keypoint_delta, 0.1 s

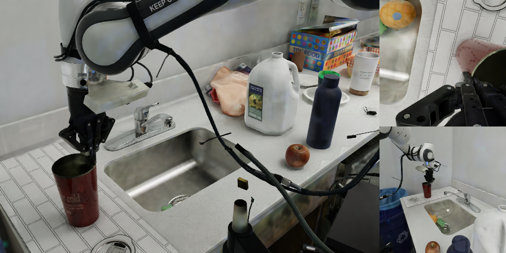R -214 412 620, -6 99 -9, -57 -11 -82, 4. Camera 550, 0 47 88, 100 0 0

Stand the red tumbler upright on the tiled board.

R500503502499499496504501504
